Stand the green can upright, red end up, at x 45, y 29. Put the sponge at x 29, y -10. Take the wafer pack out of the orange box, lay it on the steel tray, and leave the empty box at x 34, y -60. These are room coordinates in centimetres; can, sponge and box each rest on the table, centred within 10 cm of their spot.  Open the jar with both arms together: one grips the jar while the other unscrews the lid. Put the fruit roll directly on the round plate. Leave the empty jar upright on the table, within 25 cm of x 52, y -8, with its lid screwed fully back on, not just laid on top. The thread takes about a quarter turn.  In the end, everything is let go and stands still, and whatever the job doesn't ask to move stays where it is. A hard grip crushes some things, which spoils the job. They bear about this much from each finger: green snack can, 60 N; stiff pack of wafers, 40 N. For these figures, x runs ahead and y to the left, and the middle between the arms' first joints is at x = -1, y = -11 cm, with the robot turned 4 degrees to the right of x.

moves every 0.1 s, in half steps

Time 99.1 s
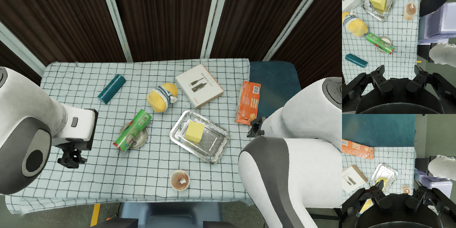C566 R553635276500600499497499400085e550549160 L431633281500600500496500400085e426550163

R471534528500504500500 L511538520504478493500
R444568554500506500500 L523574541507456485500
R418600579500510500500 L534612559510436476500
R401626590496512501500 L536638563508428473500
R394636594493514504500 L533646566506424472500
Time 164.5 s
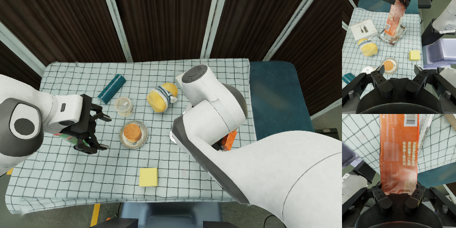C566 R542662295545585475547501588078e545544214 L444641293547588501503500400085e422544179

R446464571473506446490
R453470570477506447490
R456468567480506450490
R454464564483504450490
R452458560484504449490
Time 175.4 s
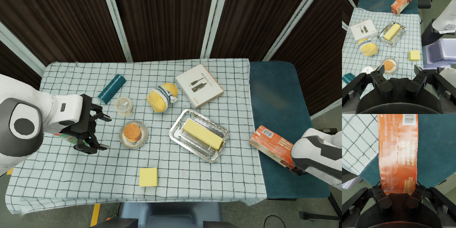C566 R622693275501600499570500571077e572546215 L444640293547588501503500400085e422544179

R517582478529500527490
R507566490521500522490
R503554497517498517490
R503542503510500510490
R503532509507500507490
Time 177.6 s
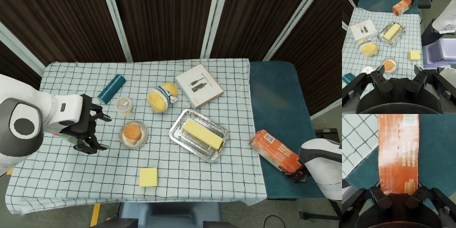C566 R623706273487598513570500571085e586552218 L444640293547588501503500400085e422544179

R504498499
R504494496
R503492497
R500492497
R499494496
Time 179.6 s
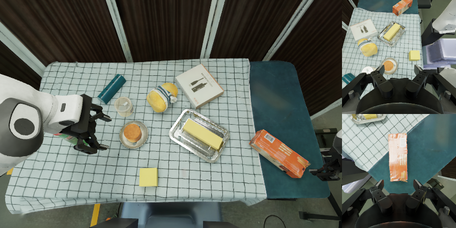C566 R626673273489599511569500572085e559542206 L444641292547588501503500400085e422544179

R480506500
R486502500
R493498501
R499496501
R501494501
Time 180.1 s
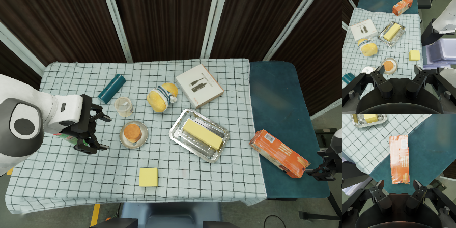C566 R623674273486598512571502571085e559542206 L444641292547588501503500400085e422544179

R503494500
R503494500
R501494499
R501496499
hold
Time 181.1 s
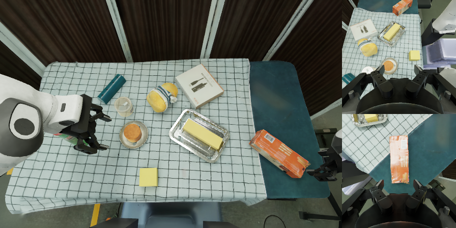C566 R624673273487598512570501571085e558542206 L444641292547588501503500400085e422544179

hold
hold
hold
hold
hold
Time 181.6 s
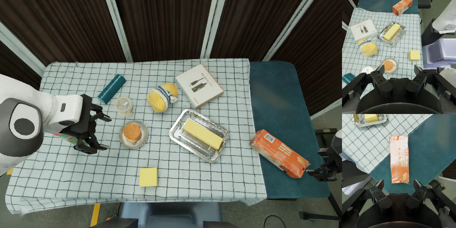C566 R624673273487598512570501571085e558542206 L444641292547588501503500400085e422544179

hold
hold
hold
hold
hold
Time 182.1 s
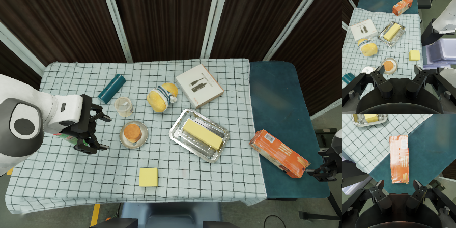C566 R624673273487598512570501571085e558542206 L444641292547588501503500400085e422544179

done
